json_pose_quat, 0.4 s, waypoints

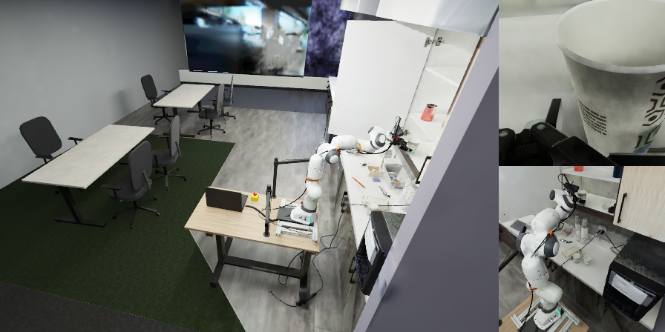R 687 268 708, 93 5 -37, 2 -100 -9, 88. Camera -116 -1711 1646, -20 82 -54, 97 24 0
{"arm": {"position": [0.687, 0.268, 0.708], "rotation": [0.042, -0.826, 0.017, -0.562], "gripper": 0.088}}

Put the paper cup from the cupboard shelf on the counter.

{"arm": {"position": [0.695, 0.266, 0.711], "rotation": [0.039, -0.817, 0.024, -0.575], "gripper": 0.081}}
